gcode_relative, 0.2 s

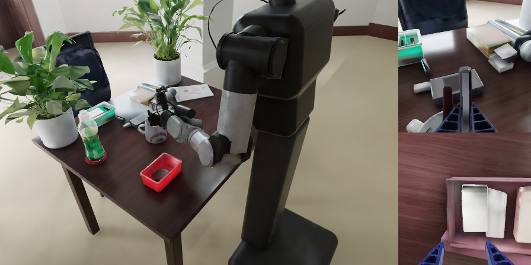R 268 -290 102, 12 19 -98, 16 -97 -17, 42. L 472 101 125, 89 -36 -27, -38 -93 -1, 11. Camera -315 841 843, 47 -63 -62, -81 -59 0

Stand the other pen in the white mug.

T1 G91 G1 X0.0 Y0.0 Z0.0 A0.0 B0.0 C0.0 S41.2
T2 G91 G1 X-2.3 Y-0.6 Z-6.9 A0.2 B0.7 C-0.3 S0.0
